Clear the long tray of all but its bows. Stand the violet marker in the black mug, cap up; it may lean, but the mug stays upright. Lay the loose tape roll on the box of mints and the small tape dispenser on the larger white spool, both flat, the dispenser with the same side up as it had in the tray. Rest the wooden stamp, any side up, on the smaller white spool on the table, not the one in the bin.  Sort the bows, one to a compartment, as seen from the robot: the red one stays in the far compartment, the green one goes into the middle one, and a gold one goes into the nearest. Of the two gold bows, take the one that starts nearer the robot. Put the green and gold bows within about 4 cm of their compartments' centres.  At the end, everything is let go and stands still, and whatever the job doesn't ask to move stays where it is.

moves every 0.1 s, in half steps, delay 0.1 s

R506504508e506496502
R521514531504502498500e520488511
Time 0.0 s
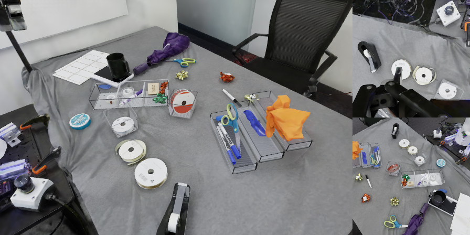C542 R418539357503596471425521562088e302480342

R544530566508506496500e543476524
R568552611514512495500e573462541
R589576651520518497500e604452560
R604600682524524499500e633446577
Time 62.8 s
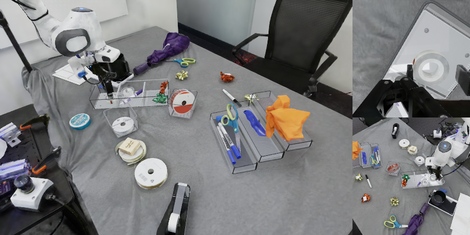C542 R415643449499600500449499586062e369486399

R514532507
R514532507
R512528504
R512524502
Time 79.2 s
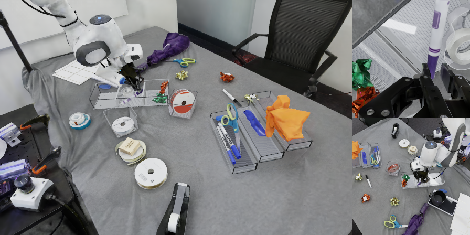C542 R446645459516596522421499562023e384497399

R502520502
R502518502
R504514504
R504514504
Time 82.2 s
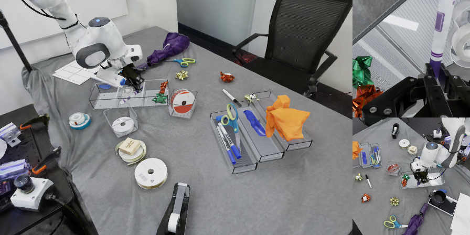C542 R447644460519596523421501561014e383497400

R487376480
R487370482502500502490
R485372483502498502490
R476390495512486502490
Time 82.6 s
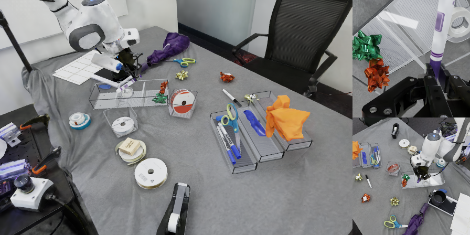C542 R447627460519595524421500561014e375487393

R470408505522474503490
R463432519530464501490
R463450527532458499490
R461464537534456497490
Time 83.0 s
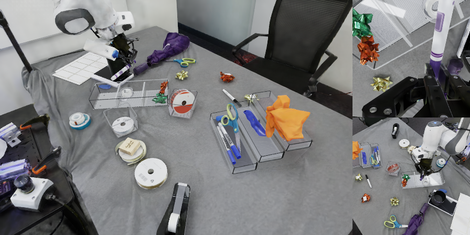C542 R443613463514592537415492552014e369480384

R460468547534456497490
R460470555536456497490
R464472559538458497490
R470470565540458497490
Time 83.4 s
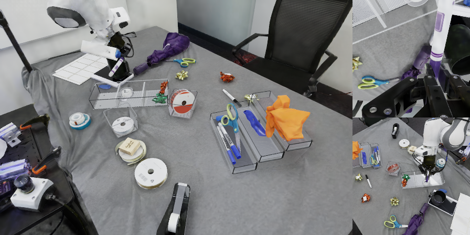C542 R435608470505585553406485531014e370479377

R476466567542458498490
R477464569544460500490
R479460571544460500490
R479460571544462500490
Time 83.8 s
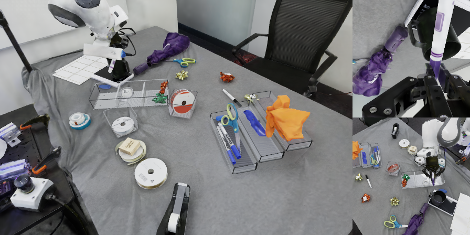C542 R427604478491574566402482508014e376482371

R477458571546462500490e584560441
R477458571546462500490e586566445
R477456569546462500490
R480458567546462498490
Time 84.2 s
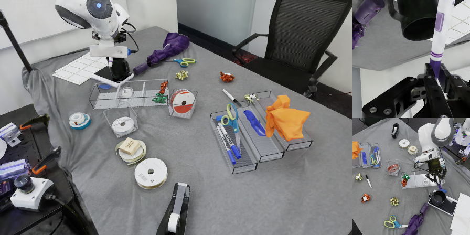C542 R420599488476561576403481485014e384487366

R480458567546462498490
R480458567546462498490
R482460563544464500490
R492470552534472499490
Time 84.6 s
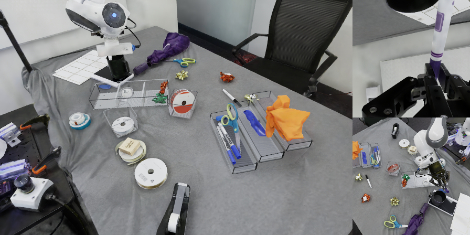C542 R414593496460545580408486462014e393495363

R496478546530476499490
R499484540526480497490
R501488536522482497490
R503492532520484497490
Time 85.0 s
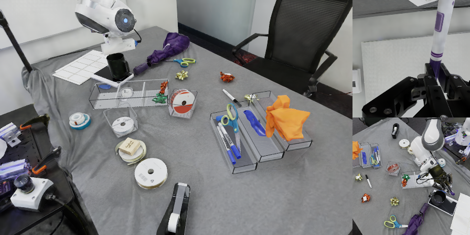C542 R410589502450534580414491450014e399502362

R507496524516488497490
R509498522514490497490
R509500518512490496490
R509498518512490496490
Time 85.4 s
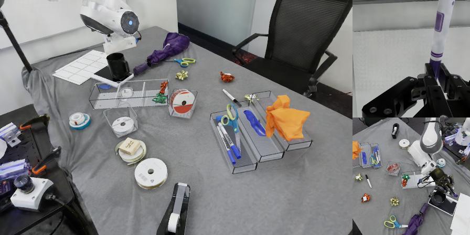C542 R408587506445528579417495444014e402506363

R509500518512490496490
R511502516510492496490
R514504512508494496490
R518506509506496496490
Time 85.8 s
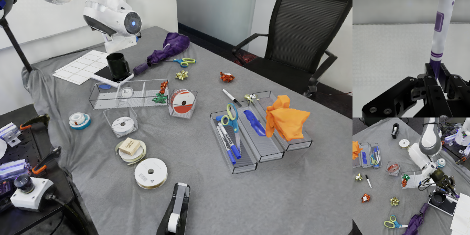C542 R406586508442525577420497440014e403509364

R518508505504498496490
R518508503504498494490
R518508503504498494490
R516506503
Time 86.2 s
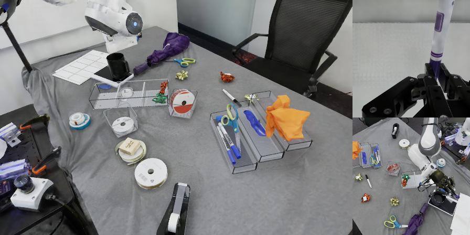C542 R407586508441525577420498440014e404510365

R510504502
R504502502
R500502502
hold
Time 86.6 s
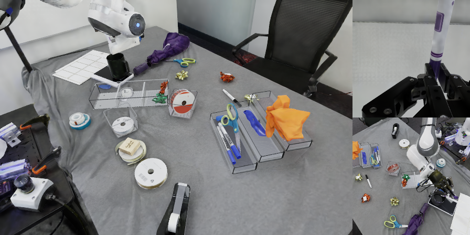C542 R409587508441524577421500439014e405511365

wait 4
R502518500
R502538502
R502558502
R504570504
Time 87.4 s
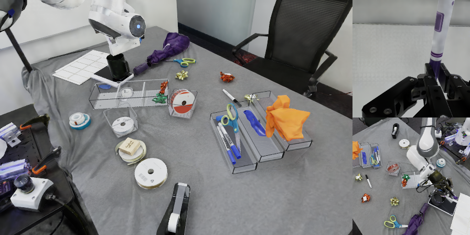C542 R409590508441525577421500439014e406512365

R508574502
R512574498
R514572497
R516570495
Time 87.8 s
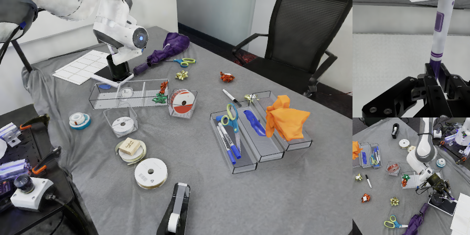C542 R409600507440525576422500438014e408518367

R514560497
R512550498
R510536502
R508528502
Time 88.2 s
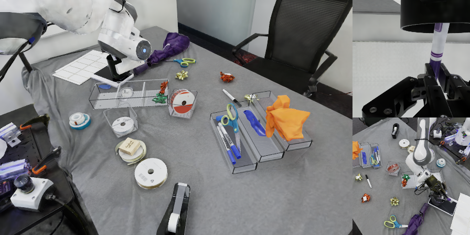C542 R411609505440525576421500438014e411523367

R506520504
R504514506
R502510506
R500508506
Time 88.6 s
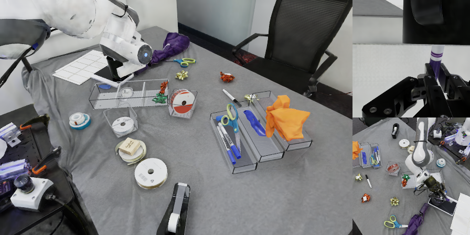C542 R411612505441524577421500439014e411525367

R500504506500502500520
R500502506500502500520
R500502506500502500520
R500502506500502500510
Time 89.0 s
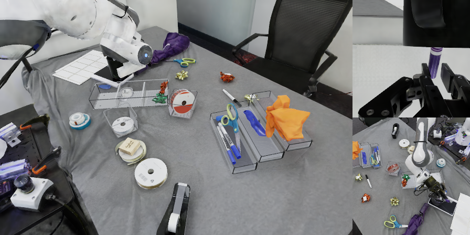C542 R411613505440524577421500439028e411526368

R510496492
R521488481
R535476459500502500528
R546462438500502500528
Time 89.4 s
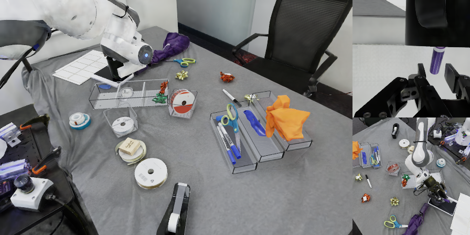C542 R413613505441524577421500439035e411526367

R540460435498500502525
R534452433490504504515
R526448439480510505505
R514462440466518507500
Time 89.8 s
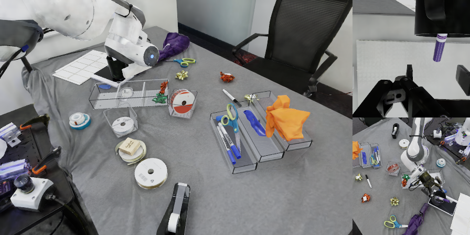C542 R421609498443524579419501442062e410523362

R504476438458524508500
R502498436450532510500
R502512432448534510500
R503520430446536510500
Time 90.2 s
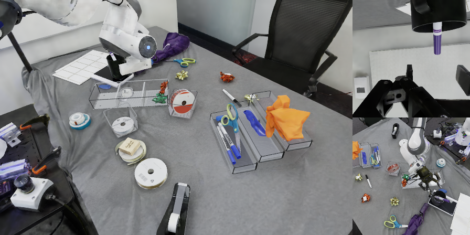C542 R425606492450534580414489451062e406513360

R505522428446538510500
R507524426446538510500
R507526424446538510500
R509526422446538510500
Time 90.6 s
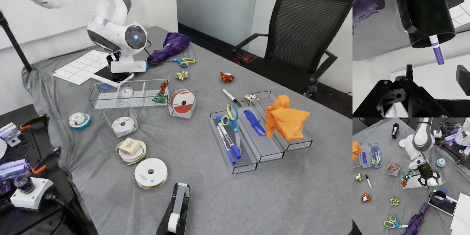C542 R427609486461549578408475469062e399502361

R511528424446540508500
R511528428444540508500
R511528430444540508500
R511530430446540508500
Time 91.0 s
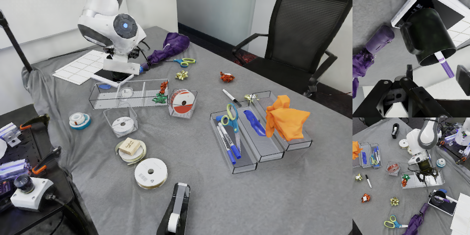C542 R430612478470564571406466491062e392494365

R511530430446540506500
R511534430446540506500
R509536430446540508500
R508540434448540508500
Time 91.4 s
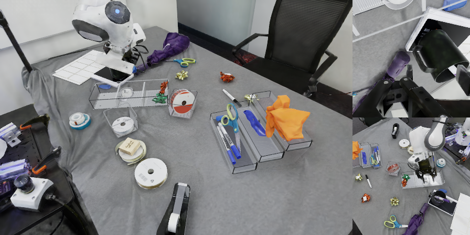C542 R432617471478578558409463515062e385489373

R508542436448540506500
R508544440450540506500
R508542444452540506500
R506528458466532505500
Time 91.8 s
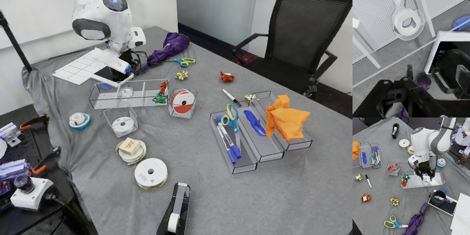C542 R434623464482590540414466538062e382487380

R507524464470530503500
R507522468474528503500
R507522466474526503500
R503518472478524505500
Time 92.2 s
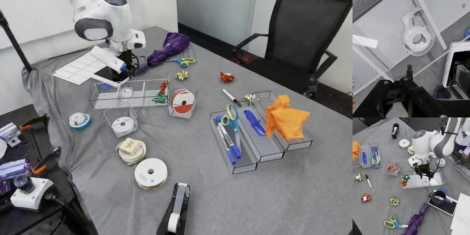C542 R435627460485595528420472553062e380487385

R501518476480520505500
R499518476482520507500
R499520476482518507500
R499522476482518509500
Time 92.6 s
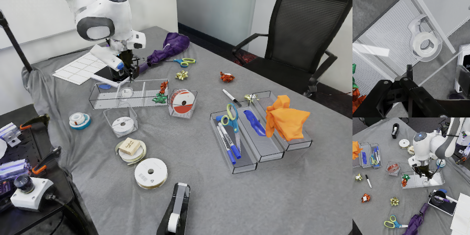C542 R437629458487597521425477561062e379488388

R497522480484516507500
R497518486488512508500
R494516490492510506500
R494512490494508506500
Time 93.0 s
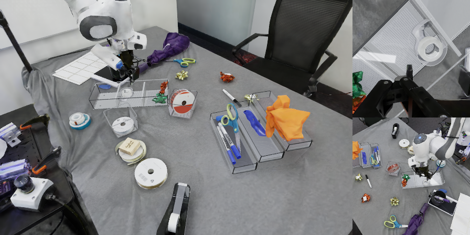C542 R437630457487598516428479566062e379488389

R494512488496508506500
R494510488496506506500
R494510490498504504500
R496506494
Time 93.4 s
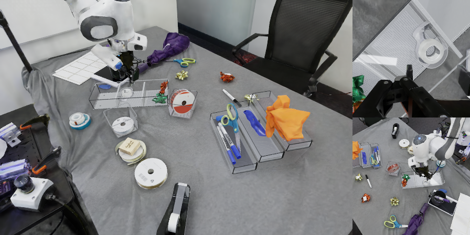C542 R437631456485598515429479568062e380489390

R498504498
hold
hold
hold
